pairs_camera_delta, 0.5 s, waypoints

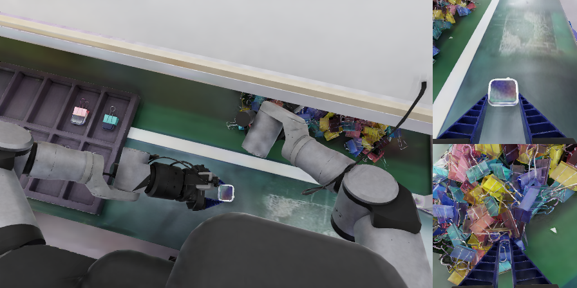R 204 -79 917, 36 -20 91, 63 78 -8, 18. L 16 143 827, 82 24 52, -8 95 -31, 50. Camera 876, 0 -32 -95

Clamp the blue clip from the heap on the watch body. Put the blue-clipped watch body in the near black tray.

R: position x=-8 y=+7 z=-2 rotation rx=-0.4 ry=+0.2 rz=+0.4 grip=-18 | L: position x=+0 y=+0 z=+0 rotation rx=-0.4 ry=-0.4 rz=+0.2 grip=-42
